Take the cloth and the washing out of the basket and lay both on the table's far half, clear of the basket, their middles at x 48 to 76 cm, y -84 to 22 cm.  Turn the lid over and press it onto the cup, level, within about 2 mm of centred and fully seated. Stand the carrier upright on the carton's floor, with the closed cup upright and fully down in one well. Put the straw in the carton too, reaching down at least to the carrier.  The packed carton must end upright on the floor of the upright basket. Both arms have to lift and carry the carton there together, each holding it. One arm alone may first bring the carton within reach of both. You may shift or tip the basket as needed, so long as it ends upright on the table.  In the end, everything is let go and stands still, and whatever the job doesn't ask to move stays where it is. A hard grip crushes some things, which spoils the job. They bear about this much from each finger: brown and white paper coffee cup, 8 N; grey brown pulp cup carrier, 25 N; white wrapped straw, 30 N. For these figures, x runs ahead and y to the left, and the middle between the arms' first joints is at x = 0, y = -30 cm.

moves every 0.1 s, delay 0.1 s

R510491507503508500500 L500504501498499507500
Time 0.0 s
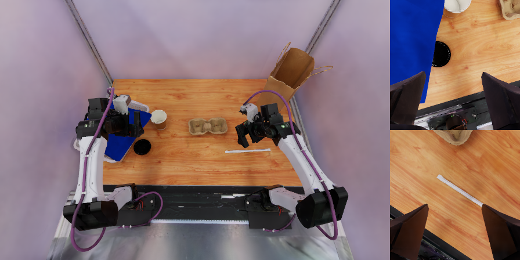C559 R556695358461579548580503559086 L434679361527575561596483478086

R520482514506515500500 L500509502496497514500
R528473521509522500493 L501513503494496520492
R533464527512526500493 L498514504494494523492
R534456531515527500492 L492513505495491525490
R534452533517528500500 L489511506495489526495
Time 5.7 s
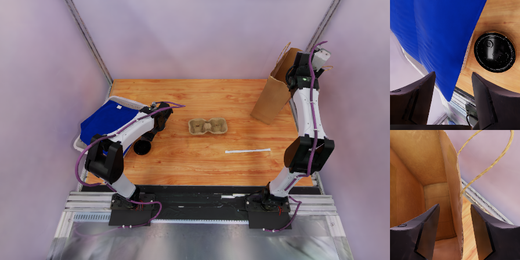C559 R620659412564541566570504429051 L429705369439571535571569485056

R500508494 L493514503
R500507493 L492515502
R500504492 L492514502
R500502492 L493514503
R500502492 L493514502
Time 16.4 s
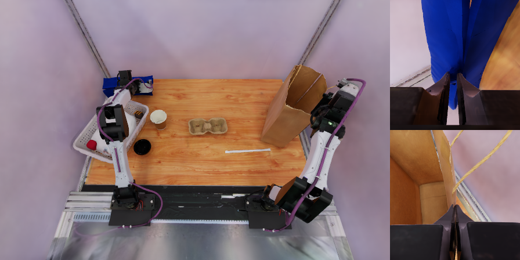C559 R631664377547539579584506447002 L403715457492563577508578437010

L512499510502505502491
L512501509501505502491
L512503508500505502491
L512503507500505501491
L512502507500505501491
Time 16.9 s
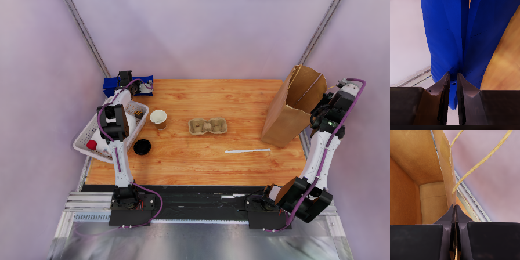C559 R631664377547539579584506447002 L403716458492563578507578438010

L512502506500505501491
L512502506500505501491
L512502505500505501491
L512502505500505501491
L512502504499505501491
L512502504499504501491
L511502502499504500491
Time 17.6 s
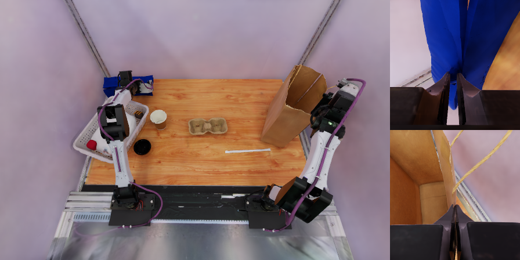C559 R631664377547539579584506447002 L403716459492562578505579438010

L511502500499503500491
L509501499
L505502498
L501501498
L497501497
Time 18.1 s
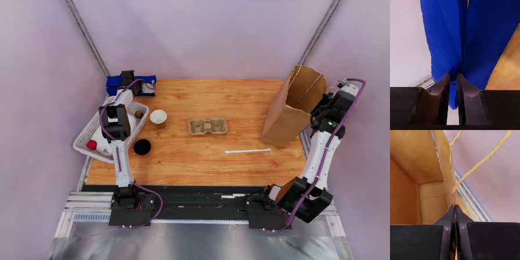C559 R631664377547539579584506447002 L407716460495562578503579438010

L495501497
L496501497
L496500497
L496500498
L496500498
L496500498
R500500500500500500540 L496500498499499500540
R500500500500500500540 L496500498499499500540
R500500500500500500540 L496500498499499500536
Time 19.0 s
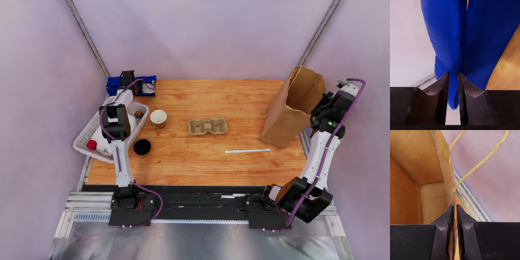C559 R631664377547539579584506447023 L407715461496561579502580439029

R500500500500500500512 L496508494496498499506
R500500500500500500508 L496510494496498499500
L496510494496498499500
L496510494496498499500
L496510494496498499500
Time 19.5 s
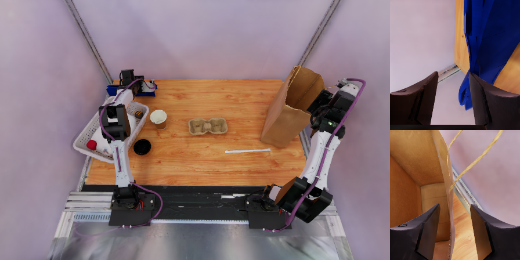C559 R631664377547539579584506447050 L407714461496559581502581441048

L496510494496498499500
R496478493 L498488488496498499500
R491456486 L500466483496498499500
R477444485500499505500 L501450473495496495500
R464439487500497509500 L502435468497493492500
R455462491498495516505 L501428470501490488500
R464491494494496516505 L500429484508492491500
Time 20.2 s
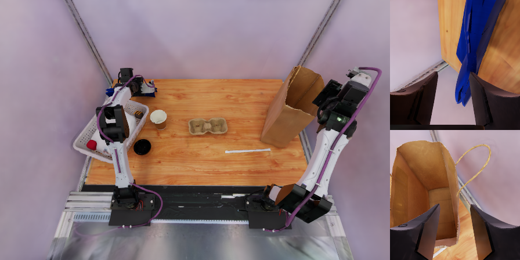C559 R625644374546535582585509448051 L408712451497571570507570429049

R466507499492496519500 L499426487511491490500
R467511502491496519500 L498429490512491490500
R457502505493494521500 L498429485511489487494
R451494504496493521500 L497424482511487486494
R463496501497496517500 L497429490513490489495
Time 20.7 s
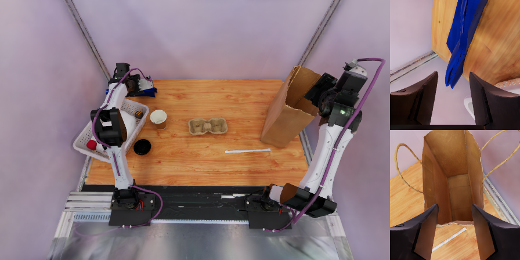C559 R612641374533546582585523453055 L410703441499576565523564426046

R468500500496497516500 L496429492514490491500
R465505502496496518505 L496429491514489490500
R456506505496494520506 L498428485513487488500
R456506505497494520500 L498427485513488489500
R455507505497494520500 L503431480513487489495
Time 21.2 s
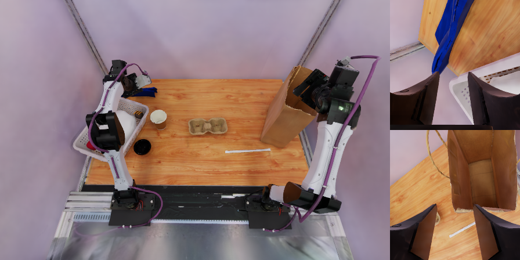C559 R598640375518552583582538458060 L411696432501579561540555427044

R456509505497495520500 L507438476511486490495
R457510506497495519500 L509448475510486490500
R456516506497495520506 L511460471508485491500
R457521505496495520506 L516469471506486492500
R456520505498495520500 L519474470505485493500
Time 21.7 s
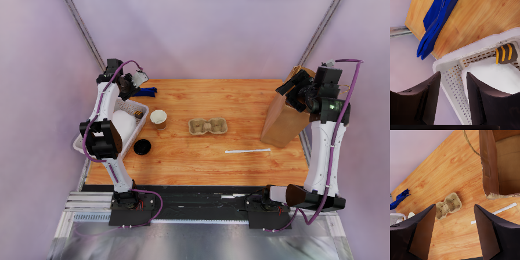C559 R583644376501557582576553462064 L414689418502582557557546432040

R467509505501496515500 L512470484508488495500
R467506507502496515500 L510470485509487496500
R466505508503496516500 L509471483508487495500
R458511508502495518500 L513476476507486495500
R467508507501496514500 L510472486509489496500
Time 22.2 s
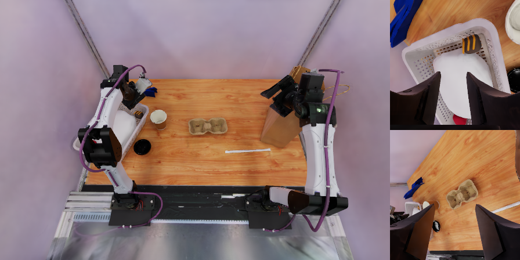C559 R570651377486558580566566464066 L421692404502587549569534436040

R466506508502496515506 L511473486509488496495
R465505509502496516506 L511475485508487495495
R458511509502495518500 L514480478506485494500
R467507507501495514500 L511478486508488496500
R467505508502496515500 L512477487508488496500
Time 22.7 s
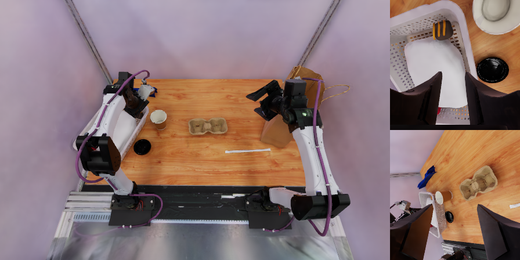C559 R557658378472556578556575466072 L428694391503591541578523442036

R465503508503496516500 L512480486508487495500
R457509508502494518500 L515484479505486494500
R466506506501495515500 L511482487507489495500
R466503508502496515506 L512481488508488495500
R465503509503496516506 L513484486507487494500
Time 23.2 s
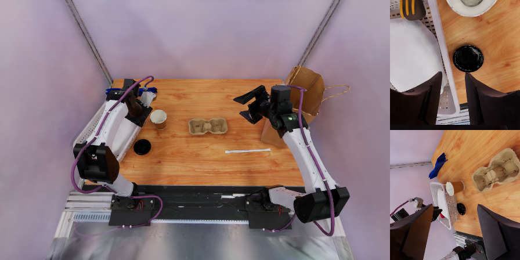C559 R545663379460551576545584468073 L434696379504594534585514450036

R456510509502494518500 L518488479505486493500
R466508507501495515500 L514484489507489495500
R465506509501495516500 L513486490507489494495
R463506510502495517500 L514490489507488494495
R457511509501494518500 L516495484505487493500
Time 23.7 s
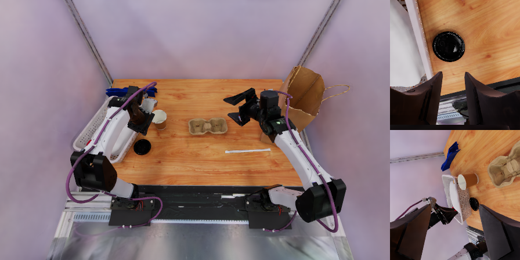C559 R533667380448542574531590470078 L439698367506596527591506460033

R452515509500493519506 L514502489506489493500
R452512510500494520506 L509507498508490494500
R455508510502494521500 L505512506509492494500
R467501508502496516500 L506503517512494495500
R473498507503496515500 L504501527516496495500
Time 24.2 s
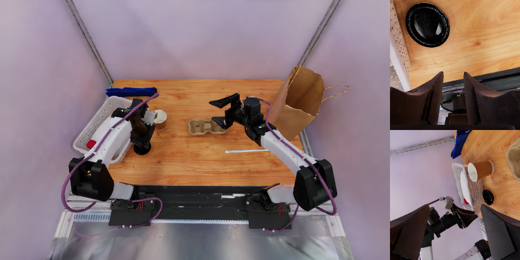C559 R517676382436534569516594469083 L441707354506598517595499470031

R476495506503497513500 L502499533518497496500
R476499504503496512500 L500502532517498497500
R477505502501496510500 L499500533517499497500
R481505502500497508500 L499497534517499497500
R485503502501497507500 L499495534517500498500
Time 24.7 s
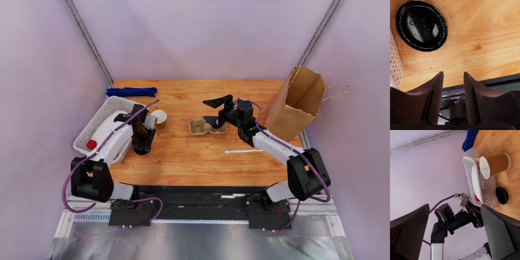C559 R510676384431524568505596471083 L441713353507598517596498472031

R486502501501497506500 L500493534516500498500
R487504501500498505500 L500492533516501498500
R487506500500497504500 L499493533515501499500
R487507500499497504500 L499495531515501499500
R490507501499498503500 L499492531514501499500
